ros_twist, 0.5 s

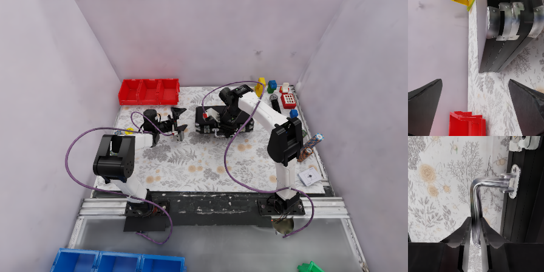R 315 -68 118, -19 38 -90, 98 0 -20, 10. L 412 135 130, 39 -90 -19, -42 1 -91, 90. Camera -125 23 849, 51 2 -86, 0 -100 -3

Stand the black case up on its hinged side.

right_twist: {linear: {x: 0.000, y: 0.000, z: -0.001}, angular: {x: 0.00, y: 0.00, z: 0.01}}
right_gripper: {position: 0.000}
left_twist: {linear: {x: 0.000, y: 0.000, z: 0.001}, angular: {x: -0.01, y: 0.00, z: 0.01}}
left_gripper: {position: 0.091}
